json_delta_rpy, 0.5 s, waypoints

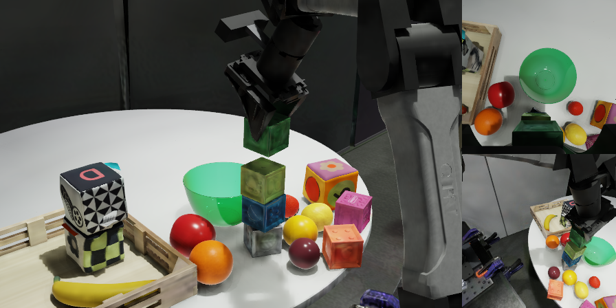R 359 -298 226, 51 -12 -85, -21 -98 2, 48. Camera -28 484 570, 46 -79 -41, -86 -50 0

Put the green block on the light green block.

{"arm": {"position": {"x": 2.6, "y": 0.9, "z": -3.8}, "rotation": {"roll": 0.2, "pitch": -0.5, "yaw": -0.9}, "grip": 0.51}}
